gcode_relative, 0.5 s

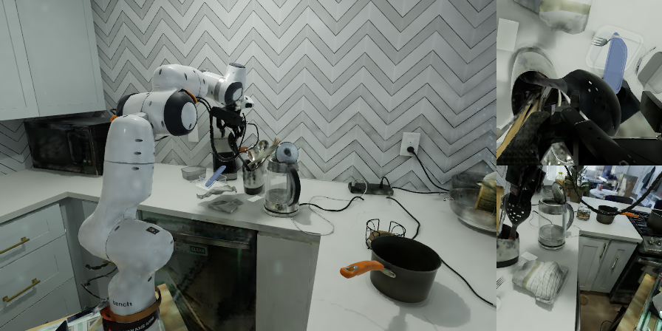R 531 472 311, 9 41 -91, -58 76 28, 60. Camera -47 -659 549, 50 82 -28, 86 -52 0

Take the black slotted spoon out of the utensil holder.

G91 G1 X4.8 Y5.6 Z-5.3 A0.0 B0.0 C0.0 S58.8
